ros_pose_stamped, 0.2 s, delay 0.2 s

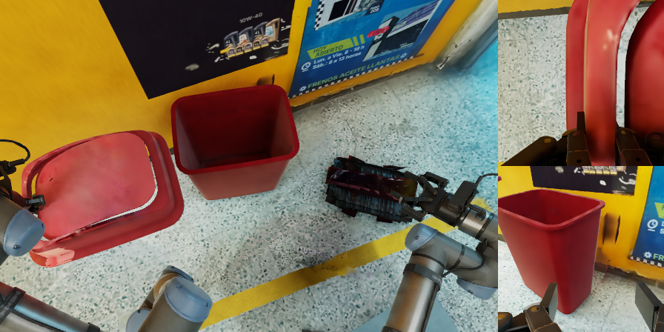R 506 -388 526, 51 79 -34, 84 -54 0, 70. L 257 583 552, 11 19 -98, 50 -86 -11, 20. Camera 139 -19 1381, 38 6 -92, 16 -99 0
right_pose: {position: {x: 0.5057, y: -0.3882, z: 0.5258}, orientation: {x: -0.718, y: -0.393, z: -0.505, w: 0.273}}
right_gripper: {position: 0.0704}
left_pose: {position: {x: 0.2575, y: 0.5832, z: 0.5525}, orientation: {x: -0.961, y: -0.253, z: -0.078, w: 0.078}}
left_gripper: {position: 0.0195}

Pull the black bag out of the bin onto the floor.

right_pose: {position: {x: 0.5056, y: -0.3881, z: 0.5257}, orientation: {x: -0.718, y: -0.393, z: -0.505, w: 0.274}}
left_pose: {position: {x: 0.3925, y: 0.5356, z: 0.5490}, orientation: {x: -0.970, y: -0.220, z: -0.083, w: 0.059}}
left_gripper: {position: 0.0000}
